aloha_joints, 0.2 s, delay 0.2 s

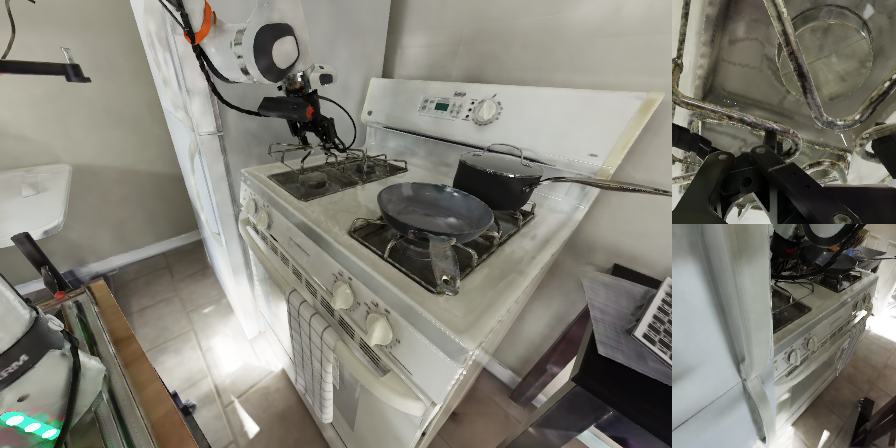R joints 5 10 3 -121 -2 153 1, 657 94 91, 36 5 -93, -15 99 0, 72. Camera 139 -407 284, 66 53 -53, 65 -76 4
[0.088, 0.181, 0.056, -2.108, -0.039, 2.679, 0.012, 0.82]

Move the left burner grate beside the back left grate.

[0.114, 0.365, 0.009, -1.814, -0.092, 2.564, 0.158, 0.37]
